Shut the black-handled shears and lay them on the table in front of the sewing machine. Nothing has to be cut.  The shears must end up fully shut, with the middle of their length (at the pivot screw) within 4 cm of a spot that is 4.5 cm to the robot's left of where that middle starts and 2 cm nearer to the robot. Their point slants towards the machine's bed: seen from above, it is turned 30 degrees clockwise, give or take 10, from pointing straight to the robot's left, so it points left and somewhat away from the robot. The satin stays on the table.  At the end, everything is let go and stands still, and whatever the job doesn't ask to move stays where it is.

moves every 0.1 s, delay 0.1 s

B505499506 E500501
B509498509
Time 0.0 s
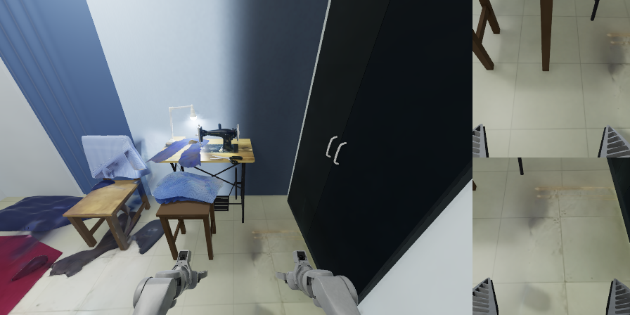C530 R563718347500587549600500500119e551612230 L450717348501586551600499500119e437612229 E500530

B514497511
B518497513
B520496513
B521496514
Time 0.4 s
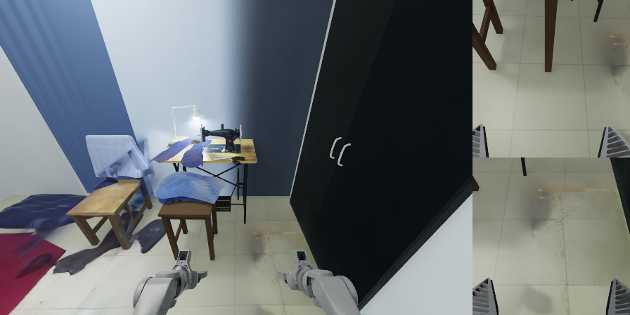C530 R563718347500587549600500500119e551612230 L450717348501586551600499500119e437612229 E500530

B521495514
B521495514
B521495514
B521495514
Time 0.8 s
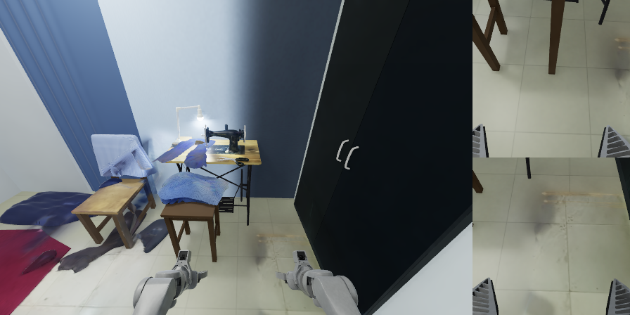C530 R563718347500587549600500500119e551612230 L450717348501586551600499500119e437612229 E500530

B521495514
B521495514
B521495513
B521495513
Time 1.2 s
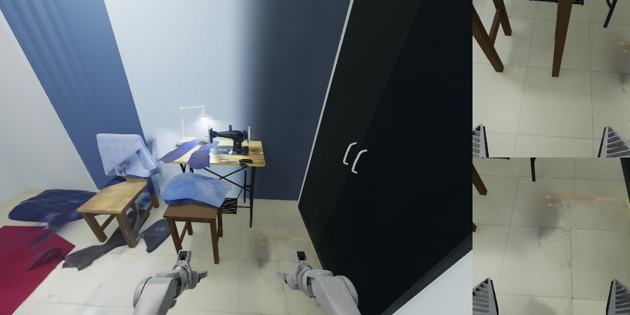C530 R563718347500587549600500500119e551612230 L450717348501586551600499500119e437612229 E500530

B521495513
B521495514
B521495514
B520495514
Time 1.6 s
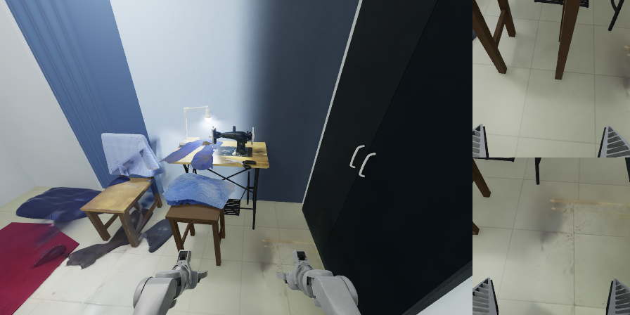C530 R563718347500587549600500500119e551612230 L450717348501586551600499500119e437612229 E500530

B520495514
B520495514
B521495514
B521495514
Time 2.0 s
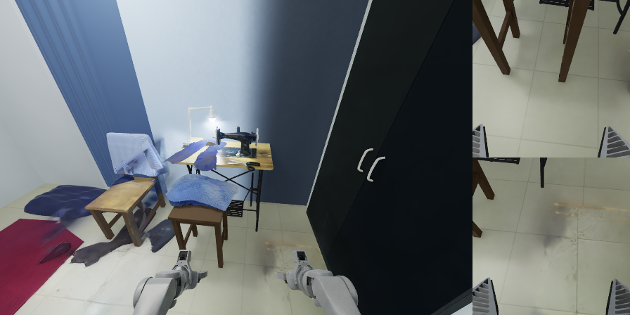C530 R563718347500587549600500500119e551612230 L450717348501586551600499500119e437612229 E500530

B521495514
B521495513
B521495513
B521495513
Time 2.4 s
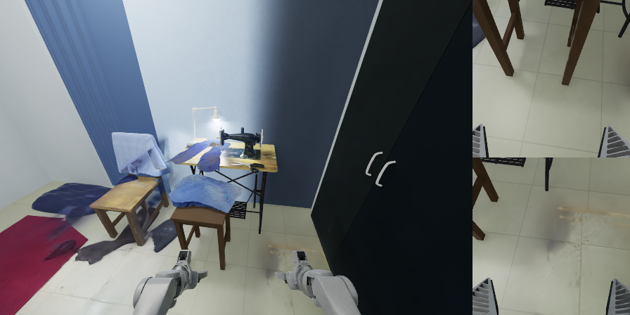C530 R563718347500587549600500500119e551612230 L450717348501586551600499500119e437612229 E500530

B521495514
B520494514
B520493514
B520492514
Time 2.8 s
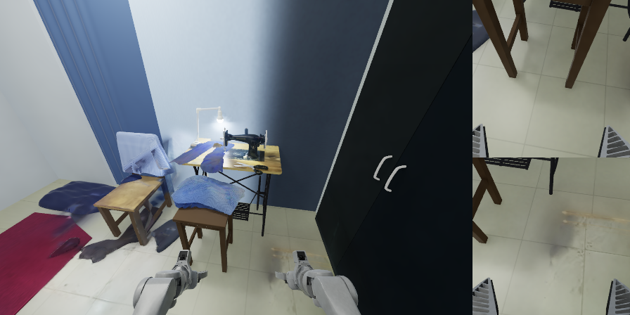C530 R563718347500587549600500500119e551612230 L450717348501586551600499500119e437612229 E500530

B520492514
B520491514
B520491514
B519491514
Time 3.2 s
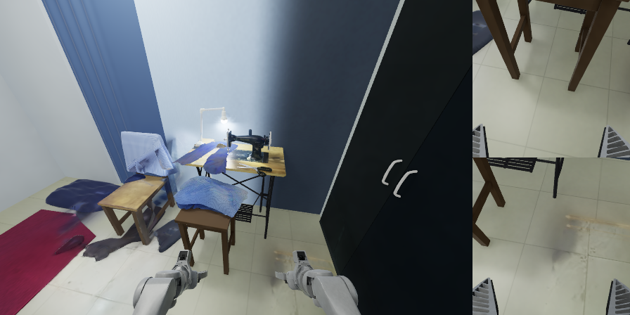C530 R563718347500587549600500500119e551612230 L450717348501586551600499500119e437612229 E500530

B519491514
B519491514
B519491514
B520491513
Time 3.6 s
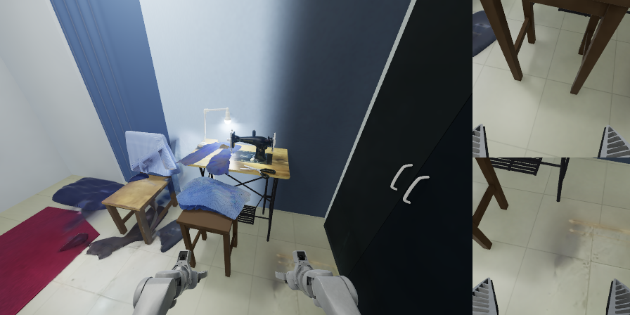C530 R563718347500587549600500500119e551612230 L450717348501586551600499500119e437612229 E500530

B520491513
B520492513
B520492514
B520492514
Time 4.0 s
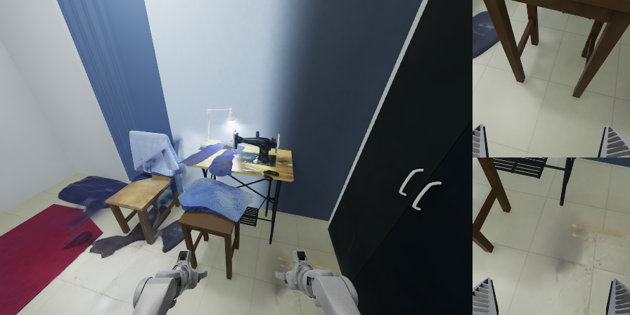C530 R563718347500587549600500500119e551612230 L450717348501586551600499500119e437612229 E500530

B519491514
B519491514
B519491514
B519491514
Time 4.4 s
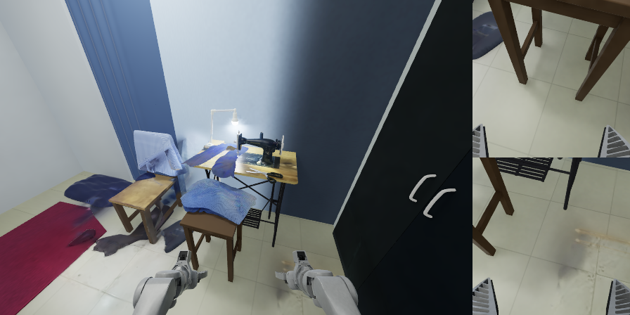C530 R563718347500587549600500500119e551612230 L450717348501586551600499500119e437612229 E500530

B520491514
B520491514
B520491514
B520491514
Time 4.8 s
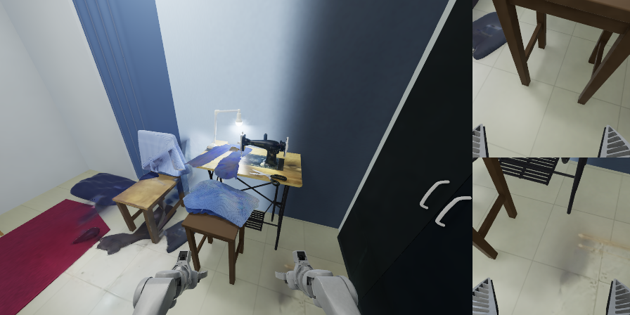C530 R563718347500587549600500500119e551612230 L450717348501586551600499500119e437612229 E500530

B519491514
B519491514
B519491513
B519491513
